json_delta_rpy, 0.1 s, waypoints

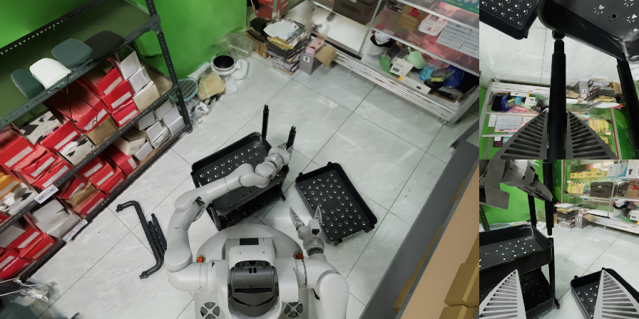R 338 -267 529, 93 -1 -38, -2 -100 0, 119. L 646 -221 607, 74 -48 -47, 54 84 0, 25. Camera -138 21 1786, 52 1 -85, -3 -100 -3

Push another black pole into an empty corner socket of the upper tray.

{"left": {"position": {"x": -2.0, "y": 0.1, "z": -8.0}, "rotation": {"roll": 0.1, "pitch": 0.2, "yaw": 0.2}, "grip": 0.00}}
